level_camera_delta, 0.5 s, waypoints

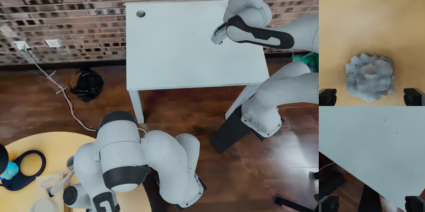R 315 985 714, 1 100 -2, 78 0 62, 78. L -263 1261 7, 23 97 -4, 15 0 99, 78. Camera 1293, 0 94 35, 100 0 0

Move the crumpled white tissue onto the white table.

L498539499500500500500
